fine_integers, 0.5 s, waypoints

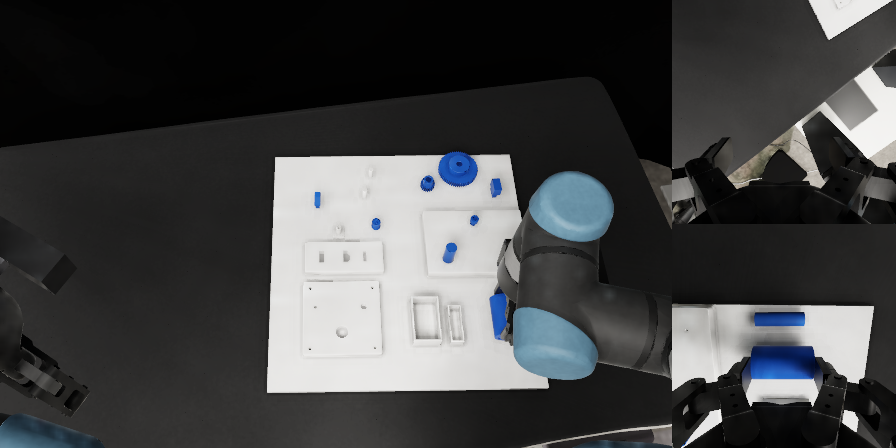R 390 -277 51, 0 0 -100, -98 17 0, 55. L 330 249 317, 0 -2 -100, -66 -75 1, 85. Camera 116 16 900, 47 -9 -88, -20 -98 0
38991,-27695,5141,20179,-24061,-38,5461,33043,24871,31668,29198,-11093,174,8497

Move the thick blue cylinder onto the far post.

39299,-26973,7514,20196,-24083,23,1467,33034,24875,31654,29198,-11094,168,8497
